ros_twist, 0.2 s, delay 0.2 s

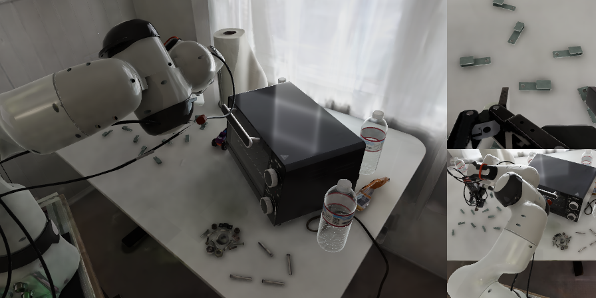R 440 469 40, -59 44 -68, 59 81 1, 87. Camera 190 -541 647, 35 70 -62, 86 -51 -9

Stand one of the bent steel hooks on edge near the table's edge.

twist: {linear: {x: 0.000, y: 0.000, z: 0.000}, angular: {x: 0.00, y: 0.00, z: 0.00}}
gripper: {position: 0.087}
